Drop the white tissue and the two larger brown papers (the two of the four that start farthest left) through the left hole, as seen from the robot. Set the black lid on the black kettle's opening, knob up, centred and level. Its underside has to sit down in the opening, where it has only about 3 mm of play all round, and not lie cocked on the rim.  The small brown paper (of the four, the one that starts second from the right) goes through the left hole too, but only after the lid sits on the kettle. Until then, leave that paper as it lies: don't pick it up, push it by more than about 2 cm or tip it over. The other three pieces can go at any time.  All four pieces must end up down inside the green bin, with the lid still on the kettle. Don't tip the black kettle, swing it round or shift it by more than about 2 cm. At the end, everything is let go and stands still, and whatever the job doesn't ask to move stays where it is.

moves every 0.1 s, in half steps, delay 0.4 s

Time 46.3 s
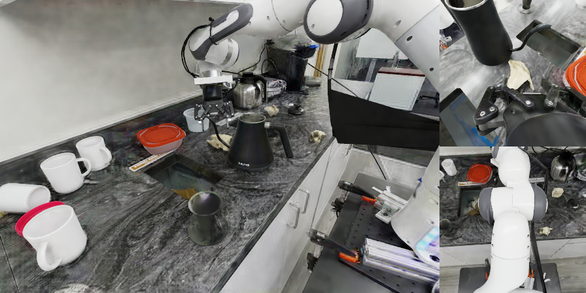C530 R494590429505581441400503495088e570500387

R510490484500492506500
R507490483500492506500
R507490483500492506500
R507490483500492506500
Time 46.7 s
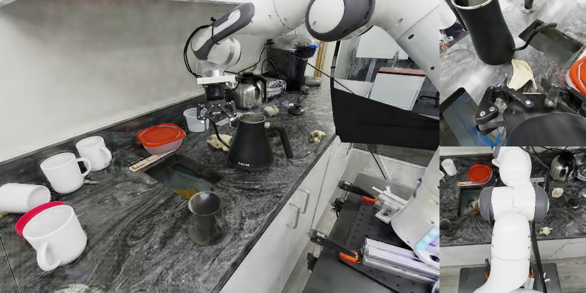C530 R497590430505581441400503495088e571499387

R507490483499494504500
R505494484
R502500487
R500504492
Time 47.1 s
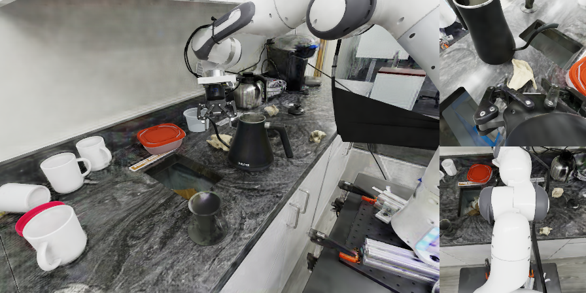C530 R497590430505581442400501494088e571498387

R497506497
R494504500
R492502502
R492500502
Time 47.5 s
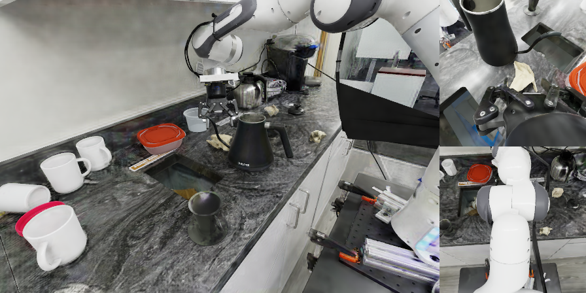C530 R498589428506581442400501491088e572495385

R494500502
R494502502
R495502504
R497502503
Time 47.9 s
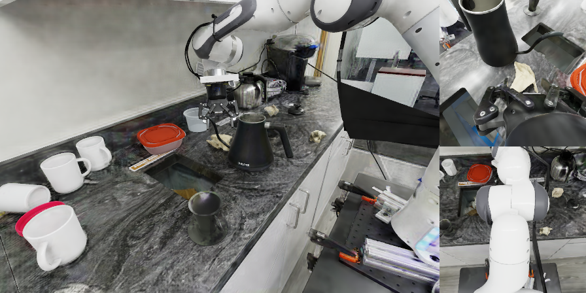C530 R498589427505581442400500492088e572494385

R497502503
R497502503
R497502503
R497502503
R497502503
R497502503
R497502503
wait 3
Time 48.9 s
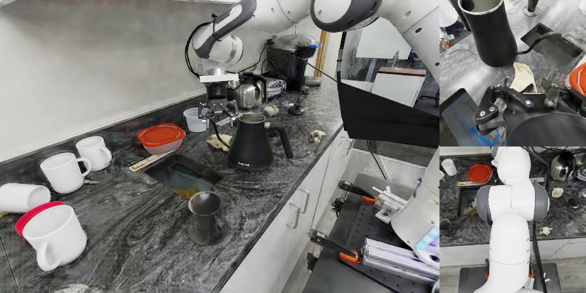C530 R498589427505581442400500492088e572495385

hold
R501498497
R503496497
R503506489
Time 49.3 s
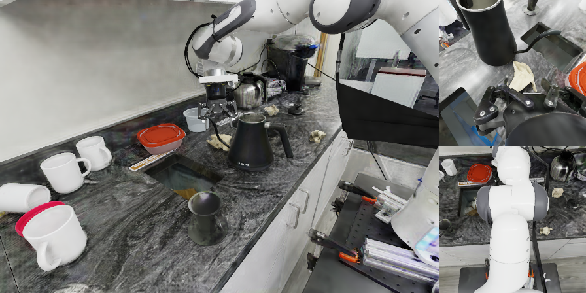C530 R497589428504581442400500492088e572495385

R504518480
R506534467
R505546456
R504542461
R504538461
R506532465
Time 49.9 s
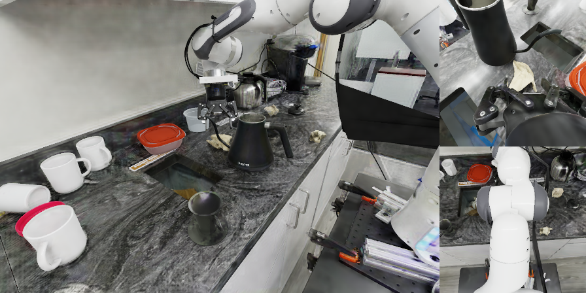C530 R498590427505581442400500492088e571496385

R508526466
R509522470
R511514474
R509510474
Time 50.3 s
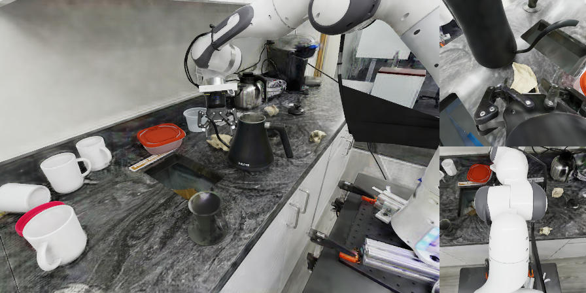C530 R497596423505580441400501492088e571496384

R509508474
R509508474
R510508472
R511504474
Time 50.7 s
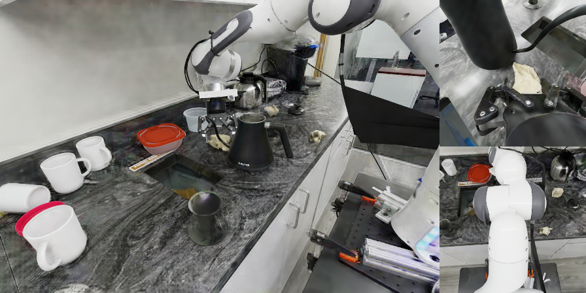C530 R497601421506580440400501492088e570496384

R510500478
R511496482
R511494482
R511494482
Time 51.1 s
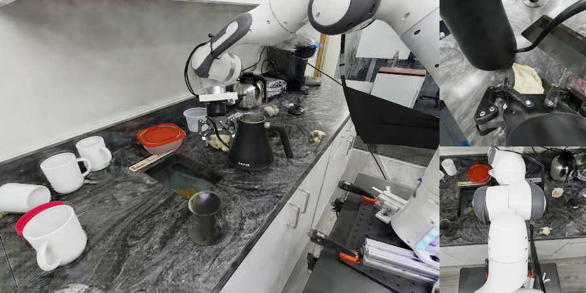C530 R497603419505580440400501492088e570496384

R511494482
R515494481
R517498480
R519506481
R516512484
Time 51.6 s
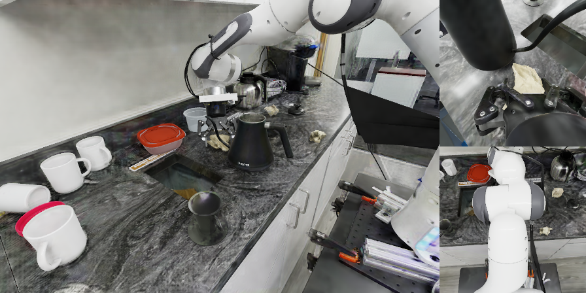C530 R497603419504581441400500492088e570495383

R512516490
R503512497
R499506503
R495500506
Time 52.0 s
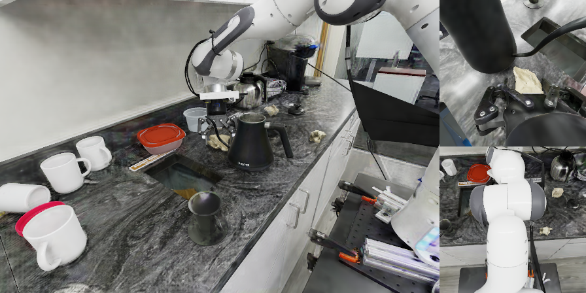C530 R498601417504582442400499492088e571491381

R495500506
R495500506
R495500506
R495500506
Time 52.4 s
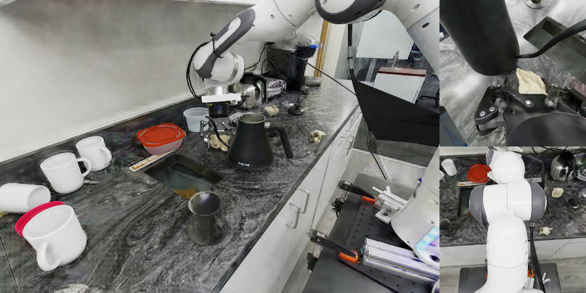C530 R499603416505581442400500492088e571491381

R495500506
R495502506
R497502503
R499504503
R500504500
R500506500
R500504500
hold
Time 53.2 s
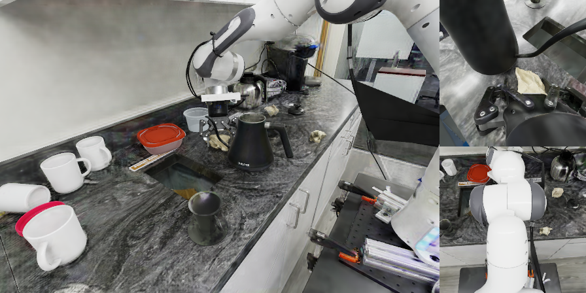C530 R499602416504581442400500492088e571491381

hold
hold
R502496499
R502496499
hold
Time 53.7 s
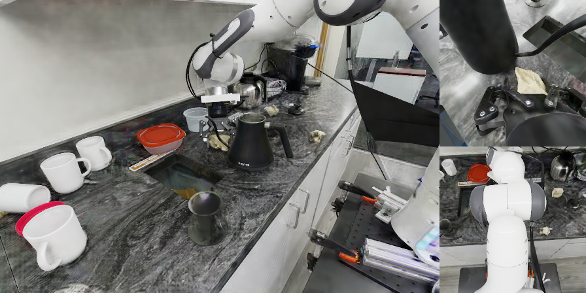C530 R498603417504581442400500492088e571492382

hold
hold
hold
hold
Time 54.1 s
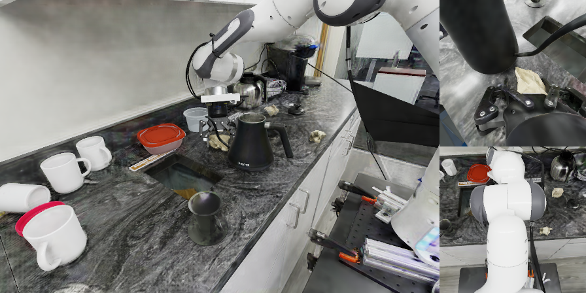C530 R498603417505581442400500492088e571492382

R499500498499500498460
R499500498499500498460
R500500500500500500460
R500500500500500500460
R501502502500500500460
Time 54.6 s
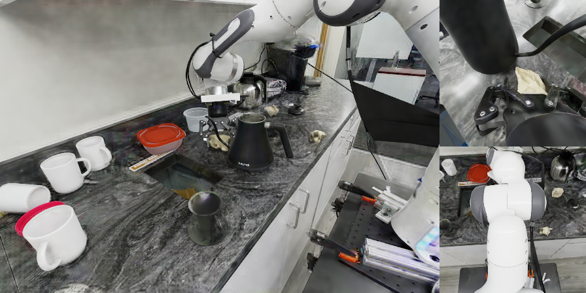C530 R499603417505581441400500492087e571492382

R501502502502500499460
R501502502502500499460
hold
hold
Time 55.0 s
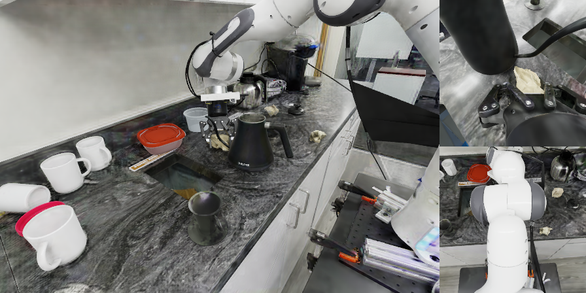C530 R498602416505581441400500492068e571492382

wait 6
R500490508
R499480517
R492456534507496502490
R488436548509490503490
R478436543519478507490
R467444534526470511490
R454464514531462513490
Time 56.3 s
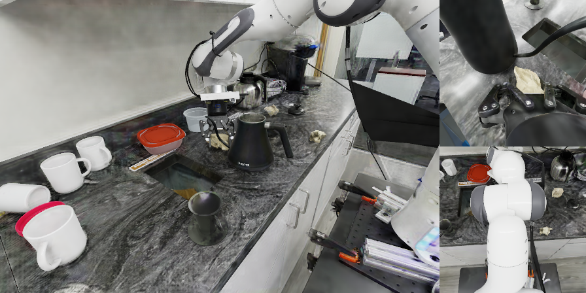C530 R498601418504581442400499492068e571492382

R445478498536460516490
R441486487537458518490
R443488480537458518490
R452486475536458516490
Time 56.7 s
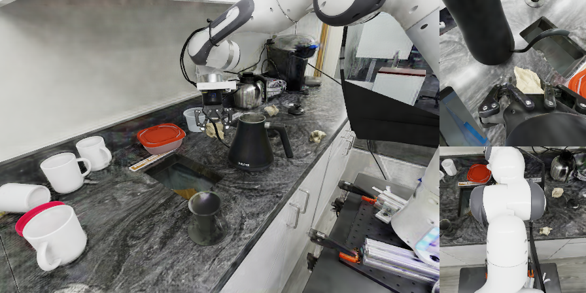C530 R493593424504586450401496484068e570492381

R458484473536458516490
R463480470537458518490
R465478467537458518490
R468478464536458516490
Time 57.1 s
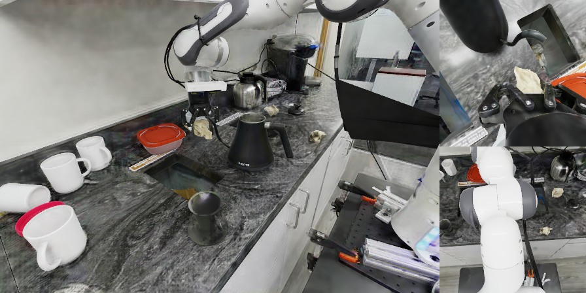C530 R481592424504594467407492465068e567490375

R469476462536458516490
R472476457536458516490
R476478451536458516490
R488480435531464513490
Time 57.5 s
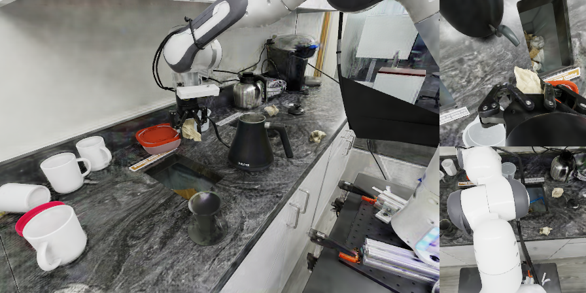C530 R470591421499599486415492447068e566486369

R498482419524470509490
R519484408516478505490
R535486405511488501490
R555490407506494500490
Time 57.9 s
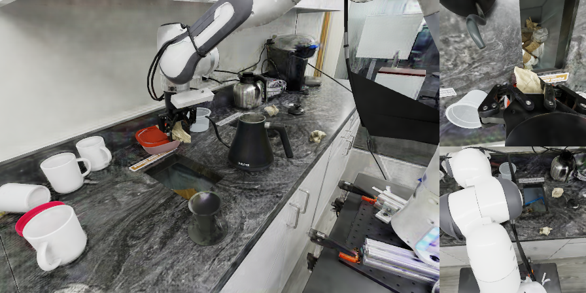C530 R461589416491600504427496432068e566481362

R566492410
R575496413
R580498414
R580500416
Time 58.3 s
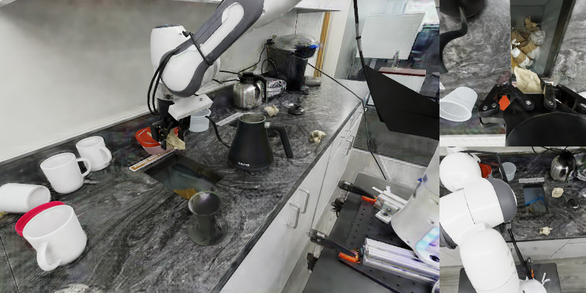C530 R458589403487599509435499424068e568477356

R578500421
R566498437
R556506451
R547510462
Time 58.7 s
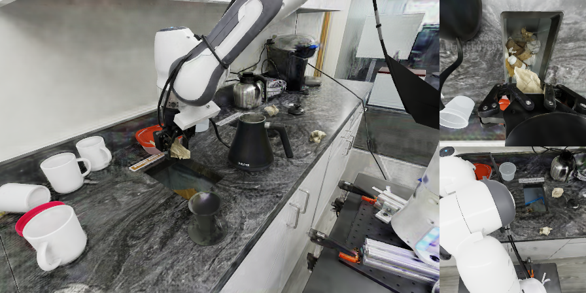C530 R464591391487599510435499424068e572472351

R541514470
R536514474
R531508478
R526506483
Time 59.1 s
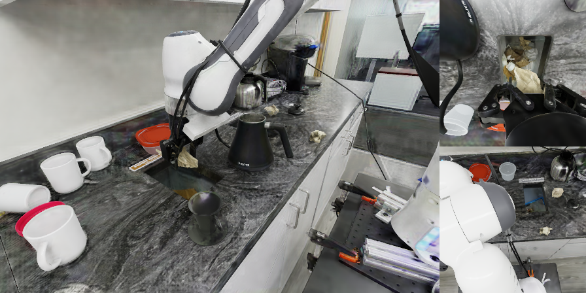C530 R470593382488599510435499424068e575468348

R523506486
R520508490
R518512492
R517512493
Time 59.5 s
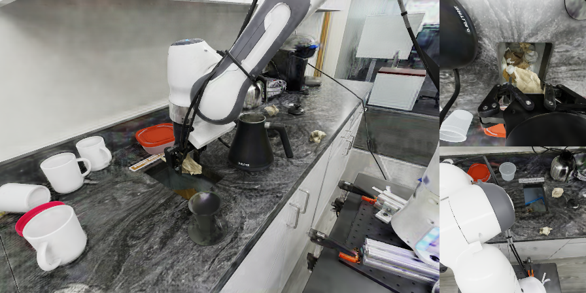C530 R473597380488599510435499424068e575468347

R515508493
R511506494
R511504494
R509504495
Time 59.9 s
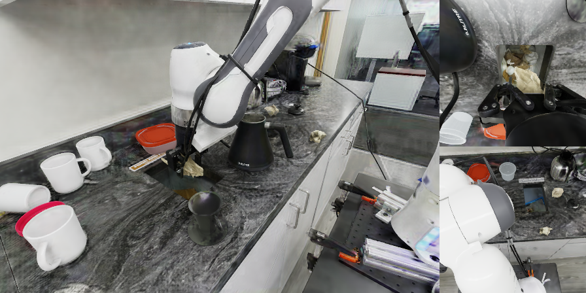C530 R474598379487599510435499424068e575468347

R509504495
R509502495
R509500495
R506496498
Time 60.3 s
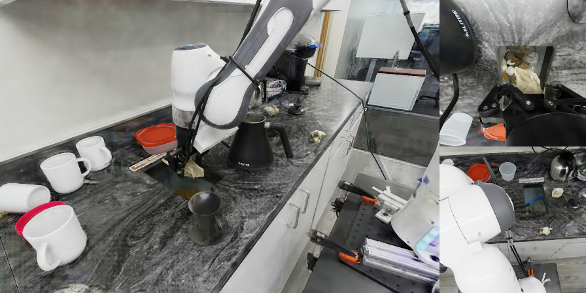C530 R474599379487599510435499424067e575468347

R504494501
R503492501
R503492501
R503492501
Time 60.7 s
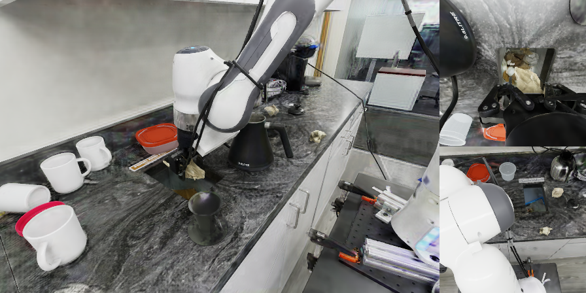C530 R475600378487599511435500424067e575468347

R504494501
R504494501
R504498501
R504498501
hold
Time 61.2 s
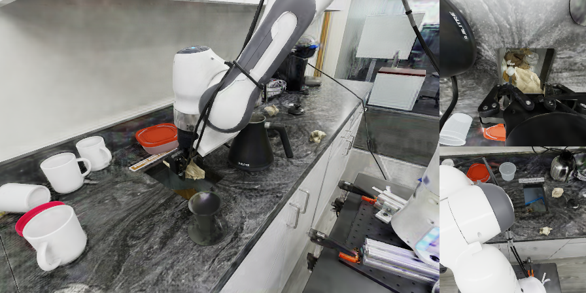C530 R475600378487599511436500424067e575468347

hold
hold
hold
R500500500500500500520
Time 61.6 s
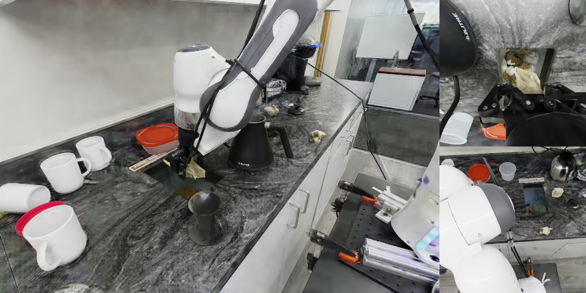C530 R475599378487598511435500424067e576467347

R500500500500500500520
R500498500499500498520
R500496500500500500515
R501486497
R505474496
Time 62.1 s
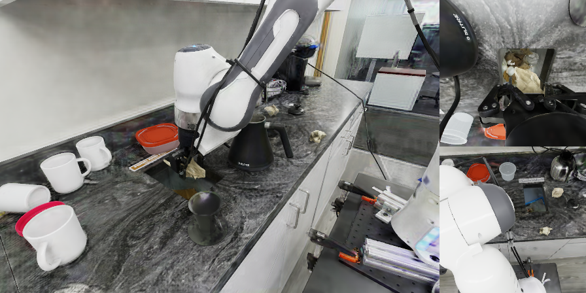C530 R476599378487598511435500424070e576467347

R522442510
R539416523
R552402538
R561400546
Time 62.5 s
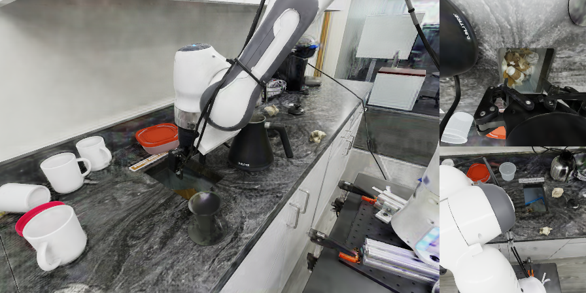C530 R475598378486598511435500424087e577467346

R563412547
R560424544496496499500
R557434543494496500500
R553438542494496500500
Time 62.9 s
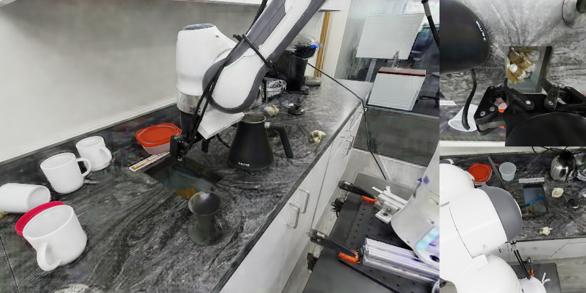C530 R479588382487598513434501425087e584462345

R554444546494496500500
R555448548494496500500
R558456551494496500500
R561462554494496500500
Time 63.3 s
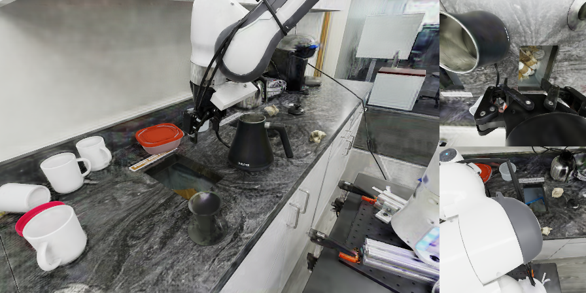C530 R488575391487598514434502425087e594457344

R562470556492494502500
R562476558492494502500
R563484560492494502500
R563490560494496502500
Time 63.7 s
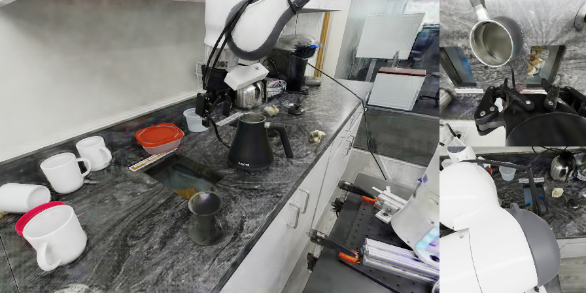C530 R497567400488598514434503425087e602455343

R560496559494496502500
R558500559495496504500
R557504560495494504500
R557508562495494504500
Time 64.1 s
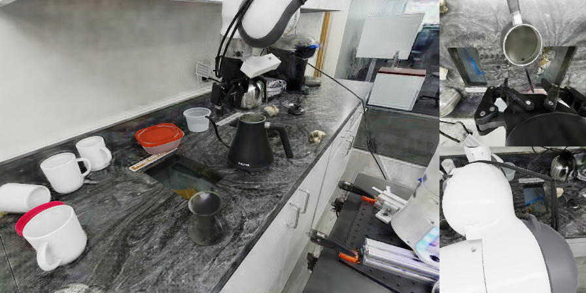C530 R507564410489598514434503425087e607454343

R556512564495494506500
R554514565495496506500
R551514568495496506500
R548516571497496503500
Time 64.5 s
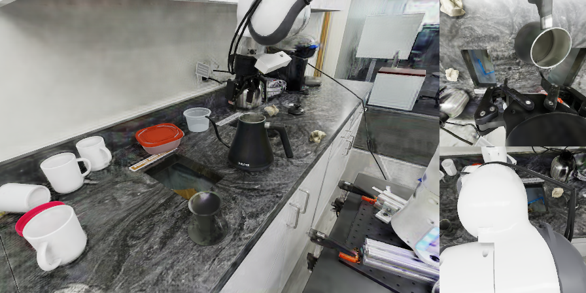C530 R518565420490599513434503425087e610454343

R546520574497496503500
R545524576496496501500
R544530579494496502500
R543532583494496500500
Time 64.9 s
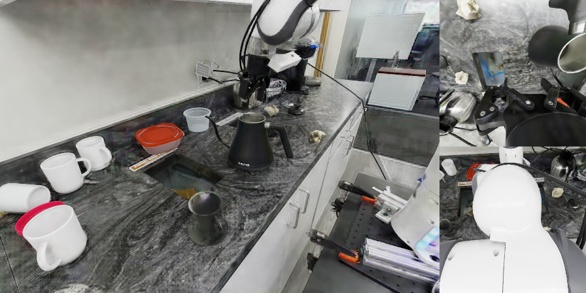C530 R529567429490599511434502425087e611454345

R541532590496494499500
R540530594496494499500
R539530597496496499500
R539530597495496497500
